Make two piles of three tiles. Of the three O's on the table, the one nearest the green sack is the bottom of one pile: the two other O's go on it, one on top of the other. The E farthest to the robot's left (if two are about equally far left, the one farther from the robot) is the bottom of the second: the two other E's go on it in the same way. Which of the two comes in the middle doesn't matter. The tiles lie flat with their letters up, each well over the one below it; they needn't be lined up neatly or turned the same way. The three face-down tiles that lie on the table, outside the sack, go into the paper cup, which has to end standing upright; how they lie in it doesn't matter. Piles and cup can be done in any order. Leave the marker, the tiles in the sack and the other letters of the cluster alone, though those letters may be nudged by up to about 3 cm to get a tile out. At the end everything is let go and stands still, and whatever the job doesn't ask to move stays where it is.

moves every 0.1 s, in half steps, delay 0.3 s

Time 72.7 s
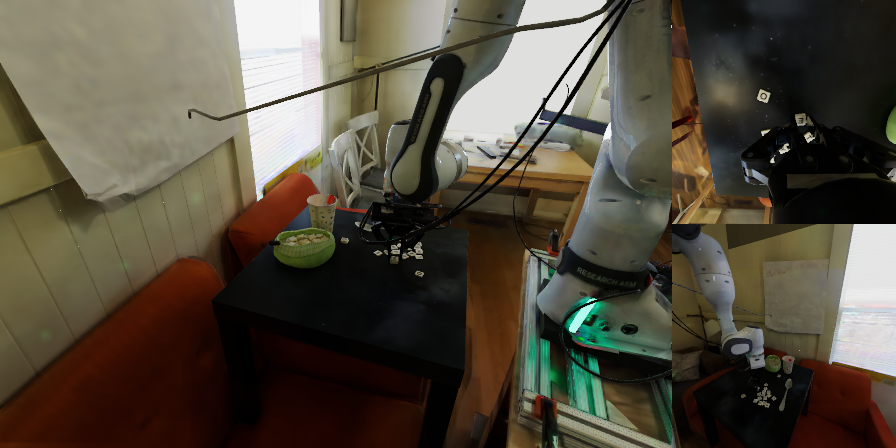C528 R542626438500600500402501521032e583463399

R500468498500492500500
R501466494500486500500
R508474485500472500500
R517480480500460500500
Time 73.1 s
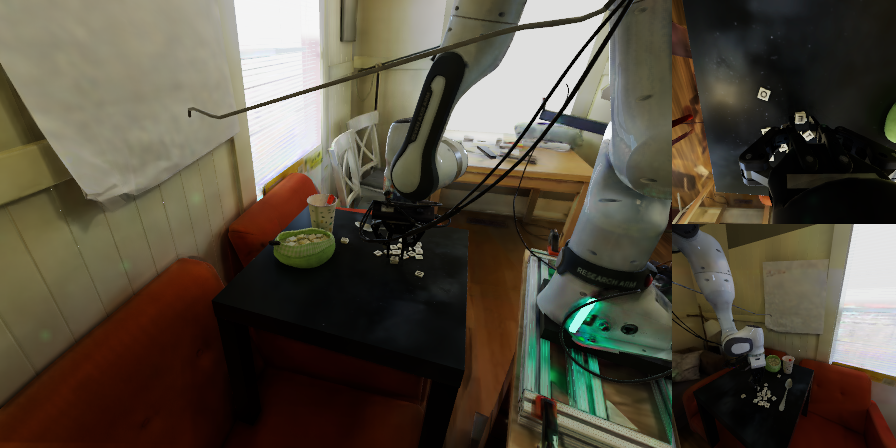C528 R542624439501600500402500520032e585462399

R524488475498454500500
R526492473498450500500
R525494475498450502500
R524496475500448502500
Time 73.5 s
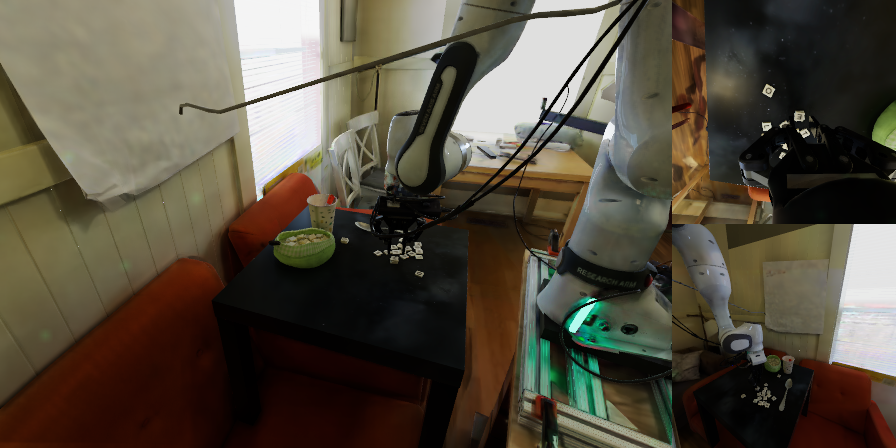C528 R544621437501600500400501503032e588460397

R521498477499448504500
R519498478501448504500
R517500480501448506500
R515500480503448506500
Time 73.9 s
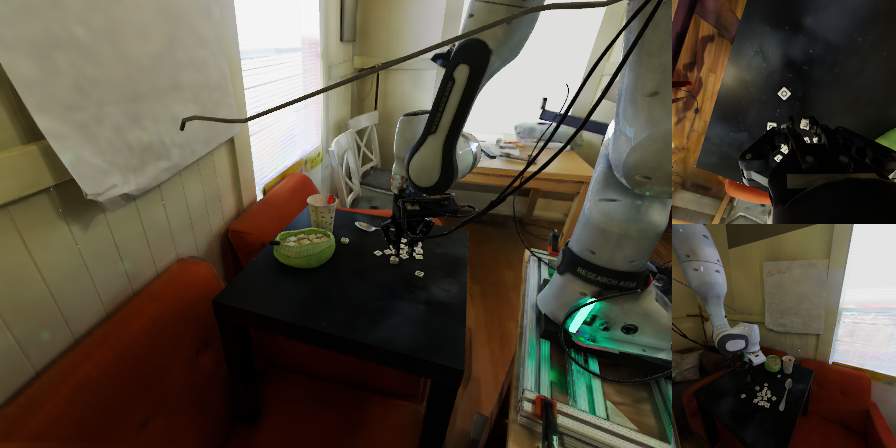C528 R548621433502600499403502478032e591459396

R515500480503448506500
R515502480503448506500
R515502480501448506500
R515504482501448506500
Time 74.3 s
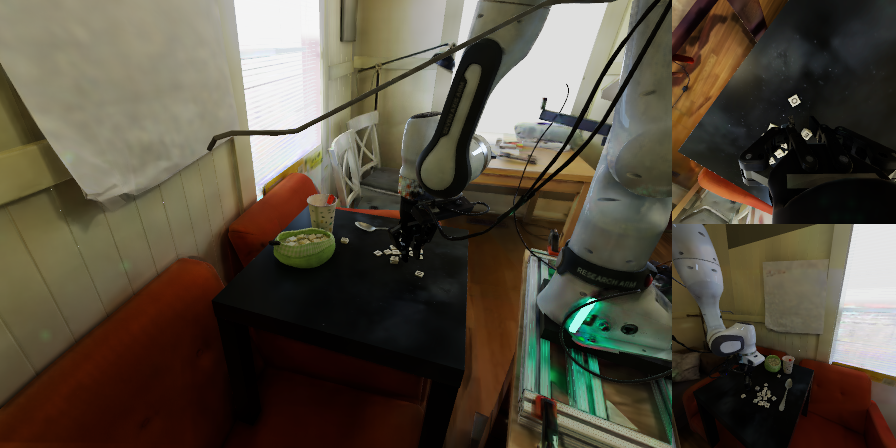C528 R552621429502600499412502453032e593458396

R512506483503450506500
R510508485503450506500
R504512488503456506500
R499514494501464506500
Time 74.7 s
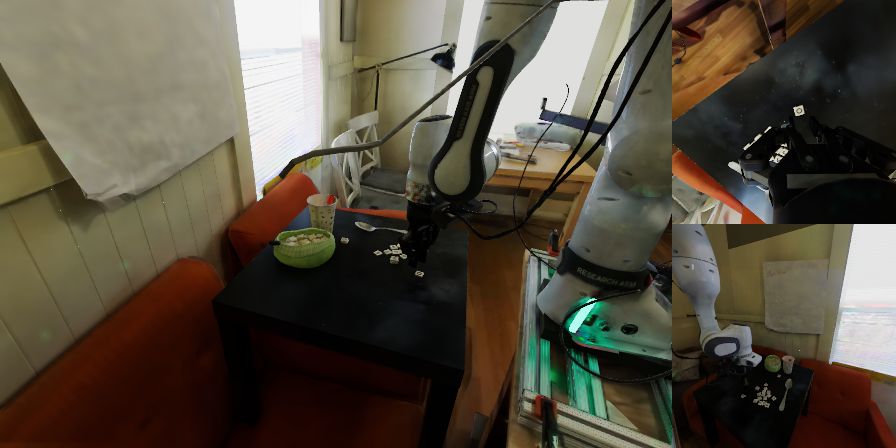C528 R555622426502600499427501432032e594457397

R492518501501476506500
R489524505501488504500
R487528504501494504500
R487530506501496504500
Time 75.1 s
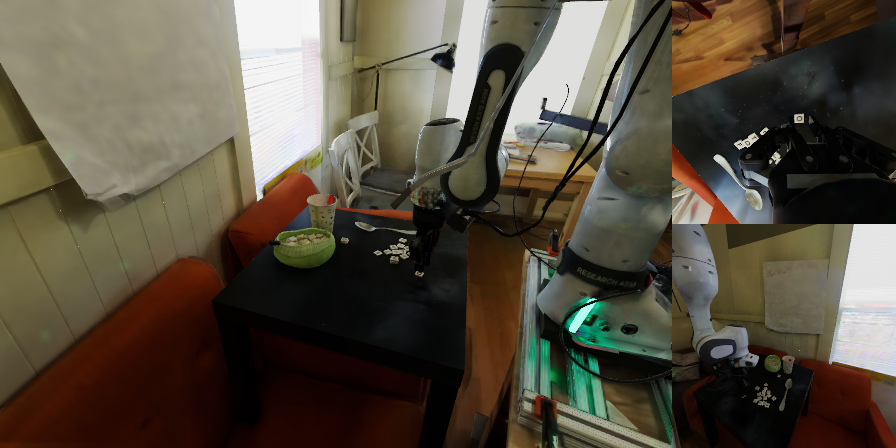C528 R558623424502600499442501419032e594458397

R485530506
R485528508
R483524510
R480520512
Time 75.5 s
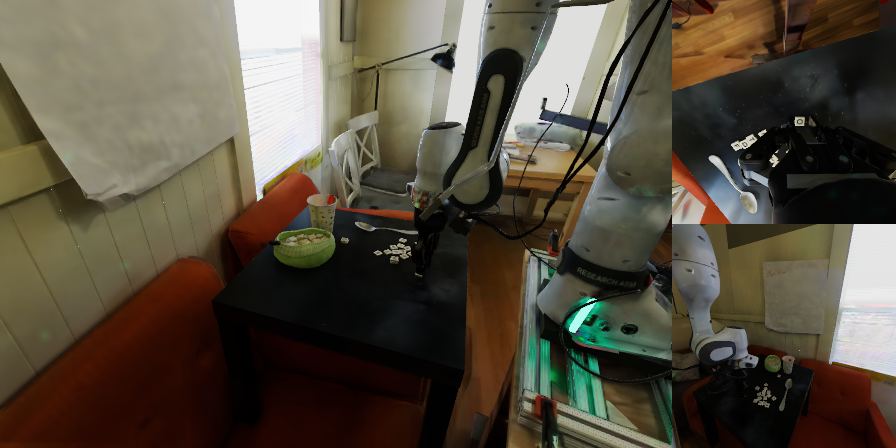C528 R558625423502600499443501418032e593459399

R480516512
R480514512
R482512512
R482512512
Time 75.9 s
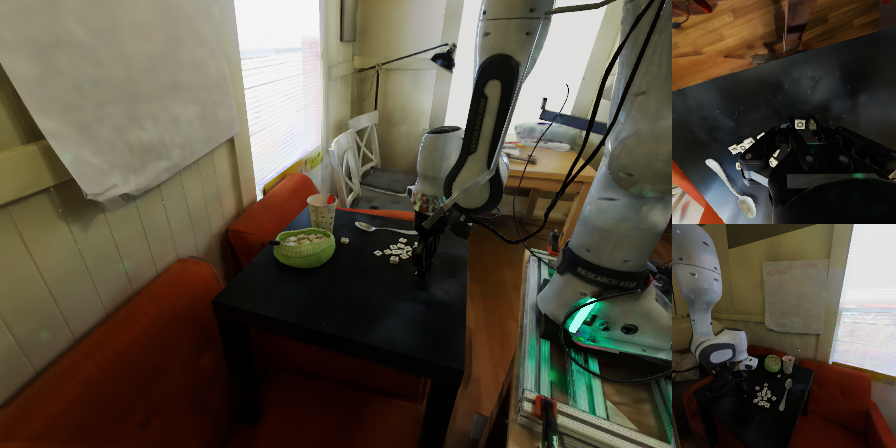C528 R558627423502600499444500417032e591460400

R485510510
R491510507
R496506503
hold
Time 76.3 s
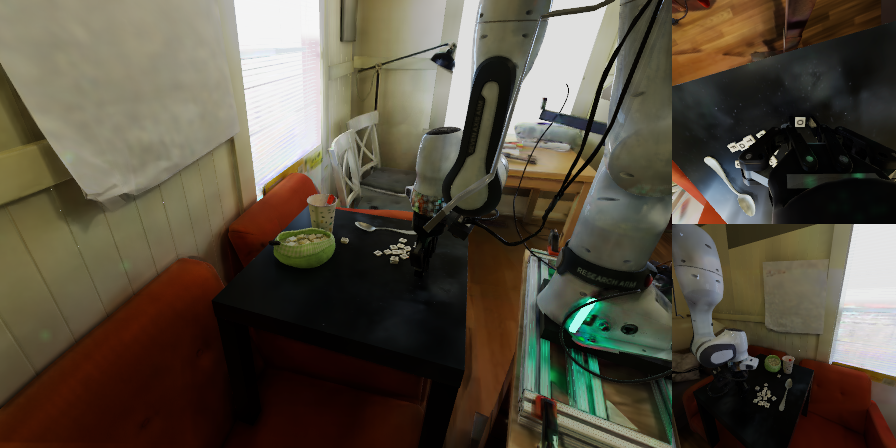C528 R557628424501600500444500417032e590461401

hold
hold
hold
R500496500
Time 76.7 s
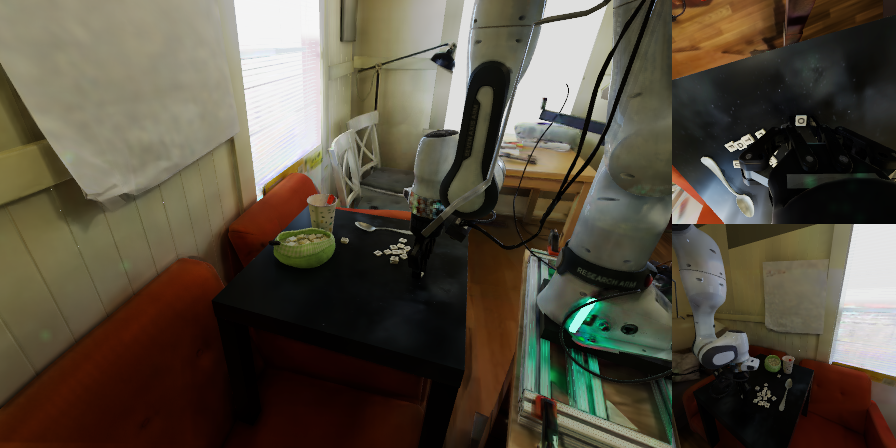C528 R556629425500600500444500417032e588462402

R500494500
R500494500500500500468
R500494500500500500468
R500494498500500500472
R501496494500500500482
R501496494500500500483
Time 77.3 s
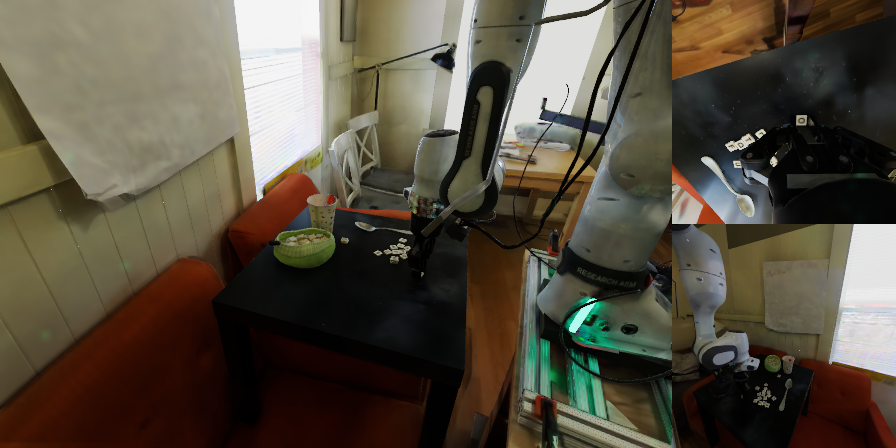C528 R556628425500600500444500417018e588462402

R503496496500500500483
R503484496500502500483
R503474496
R489460511500500500490
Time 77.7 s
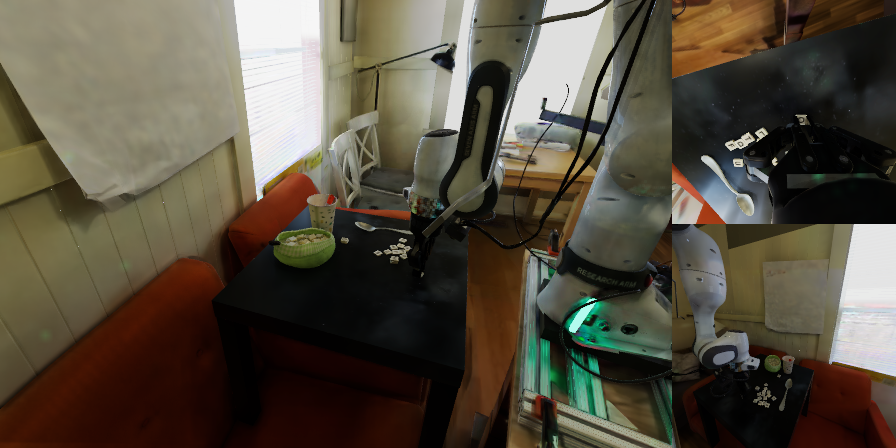C528 R556628425500600500445500417017e588462402

R475446521500496500490
R458450541498494498490
R444460557498492498490
R439474565498490498490
